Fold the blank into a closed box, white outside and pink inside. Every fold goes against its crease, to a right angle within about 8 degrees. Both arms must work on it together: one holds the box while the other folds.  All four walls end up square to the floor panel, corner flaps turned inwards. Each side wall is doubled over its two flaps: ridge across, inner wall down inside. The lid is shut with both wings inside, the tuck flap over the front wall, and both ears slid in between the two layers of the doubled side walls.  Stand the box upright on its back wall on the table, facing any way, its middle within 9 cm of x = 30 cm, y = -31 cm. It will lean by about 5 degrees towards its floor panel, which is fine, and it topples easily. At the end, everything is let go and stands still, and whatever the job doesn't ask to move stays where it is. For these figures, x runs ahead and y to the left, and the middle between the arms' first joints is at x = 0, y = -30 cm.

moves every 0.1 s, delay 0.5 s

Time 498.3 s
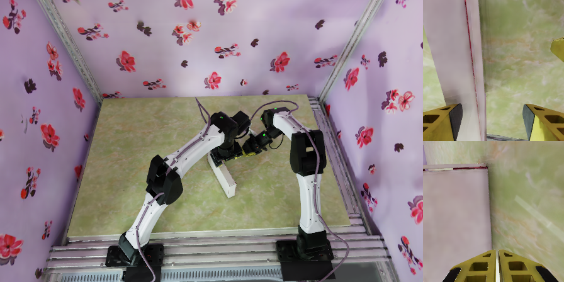C557 R535731383428562468556579525000 L519712365511599504590488542054

L503514501
L503514501
L504514501
L502514501
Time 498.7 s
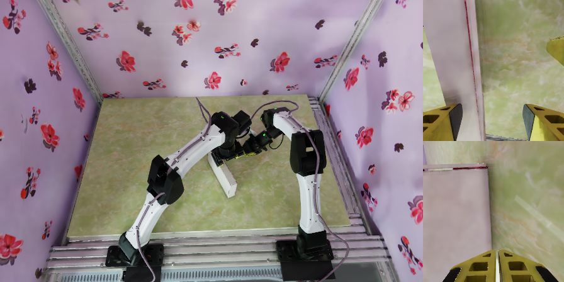C557 R535731383428562468556579525000 L520712365512599504590487542054

L500513500
L498513499
L496512498
L495512498
L496510498
L497509499
L498507499
L498507499
L498506498
L498506498
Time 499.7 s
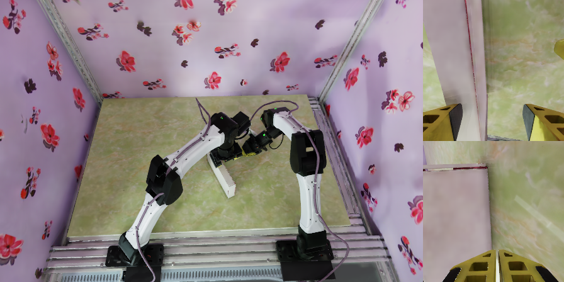C557 R535731383428562468556579525000 L518713364509600504590490542054

L498506497
L498505497
L497504497
L498504497
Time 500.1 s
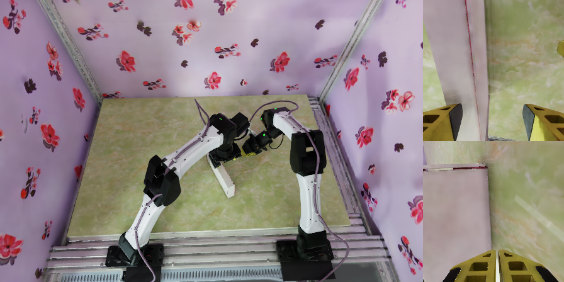C557 R535731383428562468556579525000 L517713364509599505590489542054

L499504497
L499504497
L499504497
L500504497
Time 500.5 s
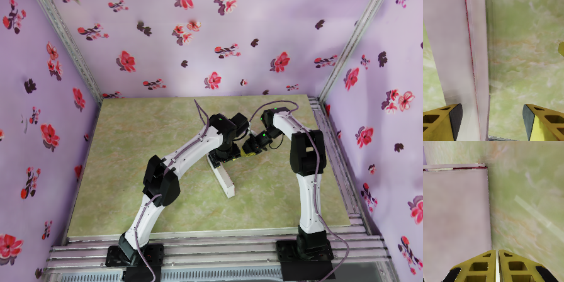C557 R535731383428562468556579525000 L517713364509599505590489542054

L500504498
L500504498
L500504498
L502504498
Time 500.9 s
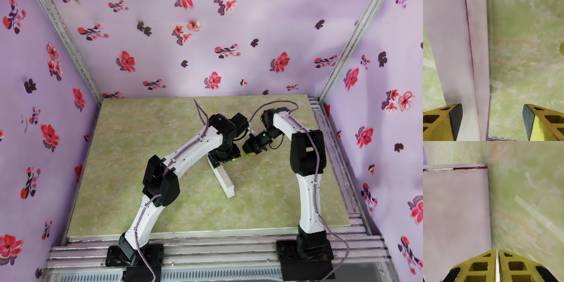C557 R535731383428562468556579525000 L516713363509599505590490542054

L503502499
L504501500
L506499501
L506499502
L504499501
L502499501
L502499501
L502499501
L502498501
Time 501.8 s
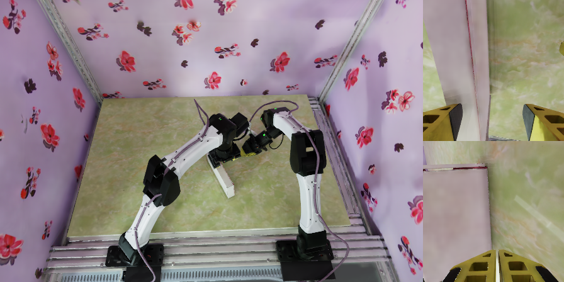C557 R535731383428562468556579525000 L517713364509599504590490542054

L502498500
L502498500
hold
hold
hold
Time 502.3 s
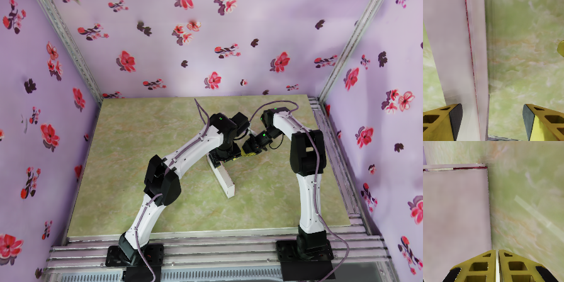C557 R535731383428562468556579525000 L517713364510599504590489542054

hold
hold
L500499499
hold
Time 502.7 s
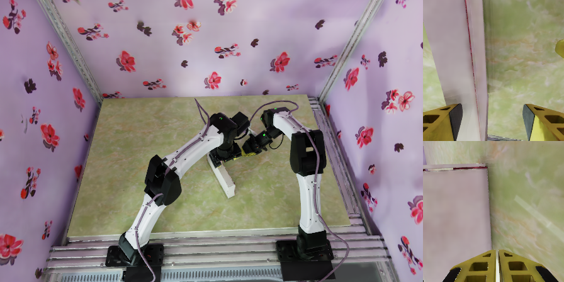C557 R535731383428562468556579525000 L518713364510599504590489542054

L500500499
L499499499
L499497499
L498496499
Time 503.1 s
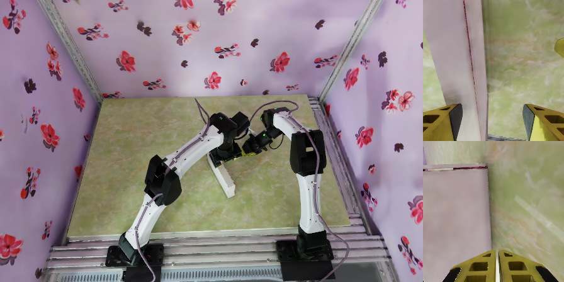C557 R535731383428562468556579525000 L518713364511599504591489541054

L497494499
L497493499
L497491500
L497489500
L497487501
L496487501
L495486500
L493482499502499499500
L491478499503499496500
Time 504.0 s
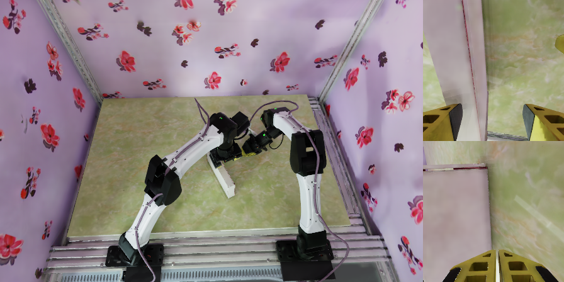C557 R535731383428562468556579525000 L519712363512599503591488541054

L490474499505499493500
L488466499507499490500
L492463502509499489500
L498465504509499490500
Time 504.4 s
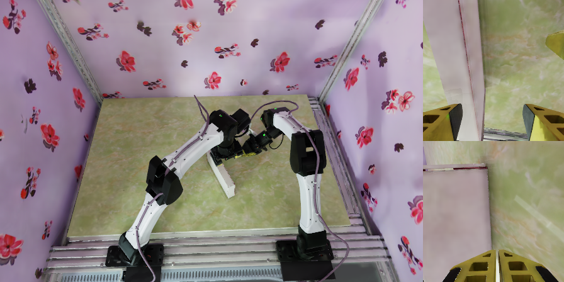C557 R535731383428562468556579525000 L519709364513599504590487541054

L500474504508500493500
L500483503506500496500
L499484503506500496500
L498484503506500497500
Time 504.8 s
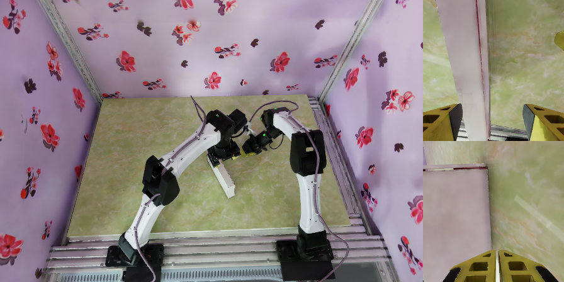C557 R535731383428562468556579525000 L516707362515599502590485542054

L498485502505500497500
L498486502505499497500
L498492502503499499500
L499498502
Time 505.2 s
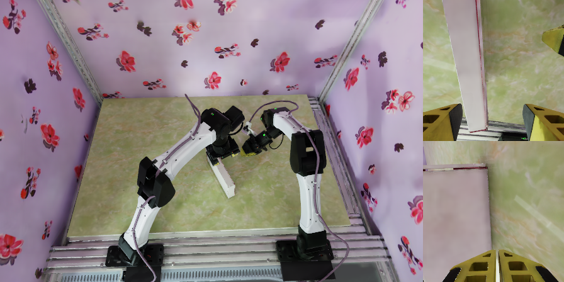C557 R535731383428562468556579525000 L516704362519598504589481542054

L500503503
L500503503
L500503502
L500503502
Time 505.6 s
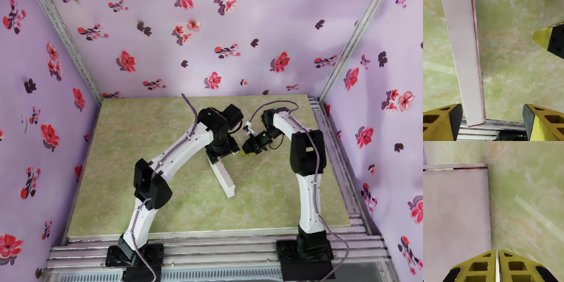C557 R535731383428562468556579525000 L516700362522597508588476540054

L500503502
L500503502
L500503502
L500503501
L500504501
L500505500
L500504500
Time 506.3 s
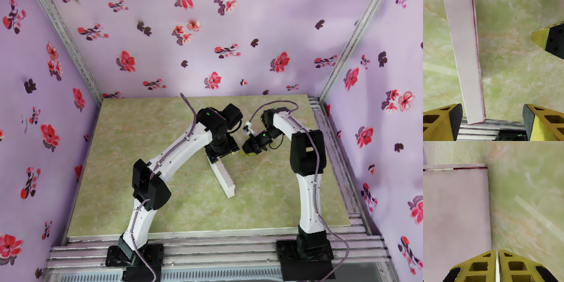C557 R535731383428562468556579525000 L516699362522597509588476540054

L500503499
hold
hold
hold
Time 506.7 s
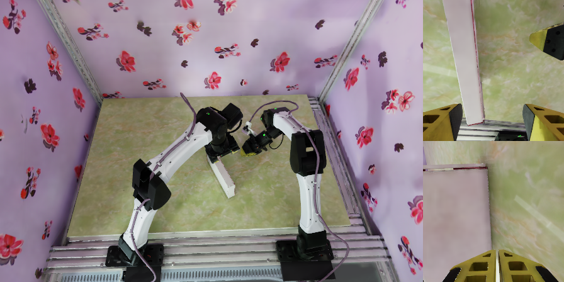C557 R535731383428562468556579525000 L516699363522597510588476540054

R508493497500505502540 L494494498501500495516
R516487493499510503540 L487488496503501491516
R522478492500514504540 L481482494504501487509
R524462500505517506540 L482466494508502482500
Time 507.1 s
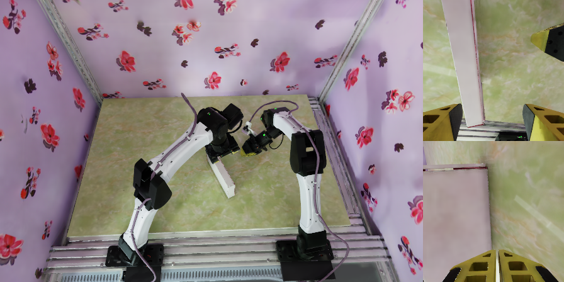C557 R535731383428562468556579525000 L516700363522597509588476541054

R522453505508518508540 L484462494512503477523
R520454503508518509529 L484469492513505474523
R511466504506513508512 L483478491512505473512
R504475506505508506505 L485480494513506472500
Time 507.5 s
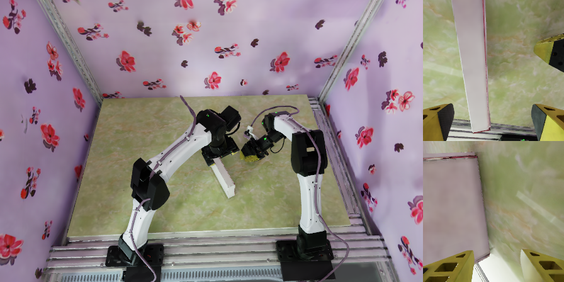C557 R539734377428561466559579515046 L511704362520598507587479544070

R498481509506504505500 L488478496515506471500
R497483506505503505500 L489476495516507471500
R497483505505502505500 L488481495517508472500
R497483505505502504500 L486487495517508472500
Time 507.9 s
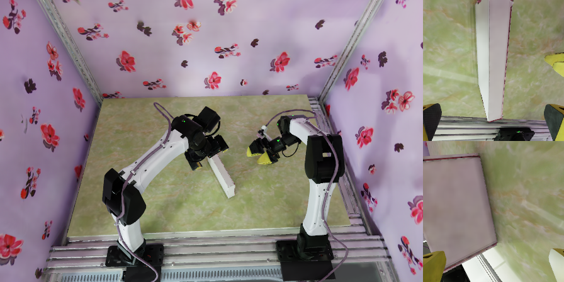C557 R547725376422559481559581507092 L501698359536592516581461544092

R498483505505501504500 L496487497515508479500
R499487504504501503500 L498487497515509480500
R500493502 L500485498516509481500
R501498501 L494489495515508481500
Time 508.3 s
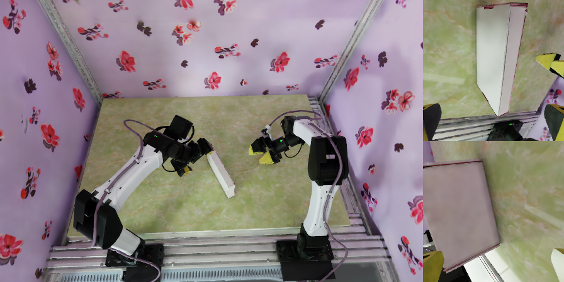C557 R547725377420558483558581506092 L492698357553581524570442542092

L497486496513508485500
L502483496514508486500
L503484496513509487500
L500487494512508488500
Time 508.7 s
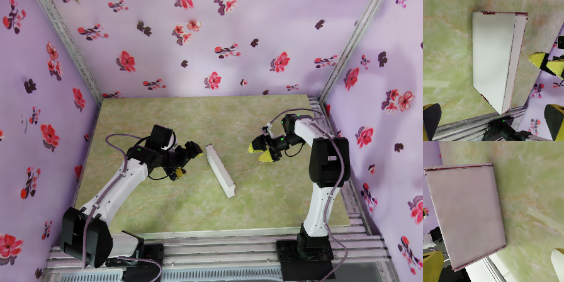C557 R546721378418555486555583509092 L486701356564571529560430538092

L499487494512507489500
L500487494512507489500
L501486493512507490500
L500487494512507490500
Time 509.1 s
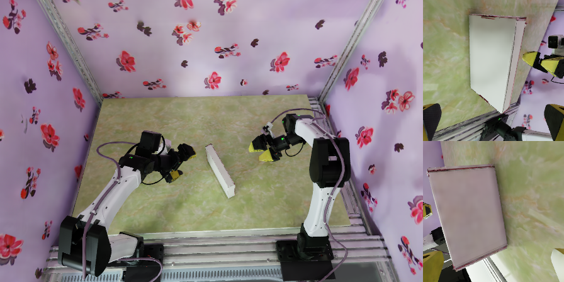C557 R546721378418555486555583509092 L482702356570563532554423534092

L502486494512507491500
L504486494511507493500
L507484494511507494500
L507484494510507494500
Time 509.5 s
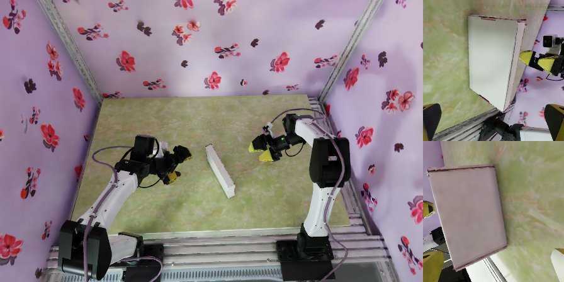C557 R546721378418555486555583509092 L480704356574559534549419533092

L506485494510506495500
L506486493509506495500
L505488495508505496500
L504492497505504497500
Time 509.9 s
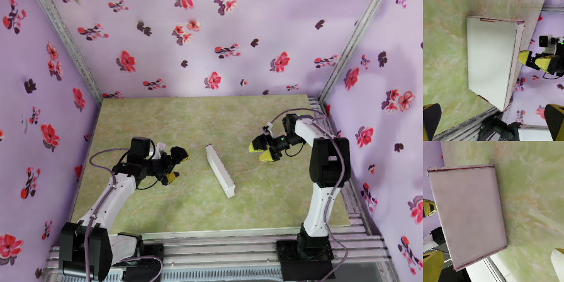C557 R546721378418555486555583509092 L479704356575556535547417531092

L502497499502502499500
hold
hold
hold
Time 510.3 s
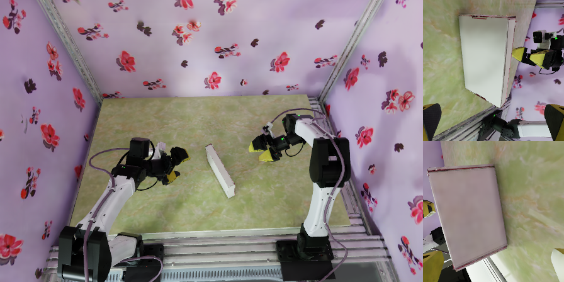C557 R546721378418555486555583509092 L480701354578551536545414524092

hold
hold
hold
hold
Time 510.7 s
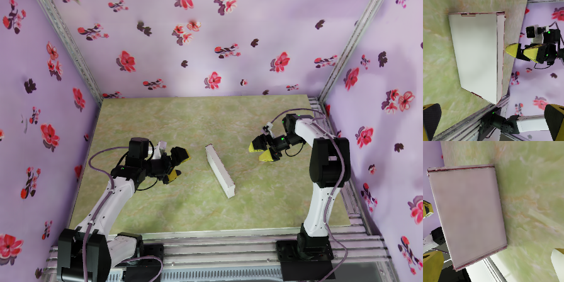C557 R546721378418555486555583509092 L480700354580549535544413521092

hold
hold
hold
hold
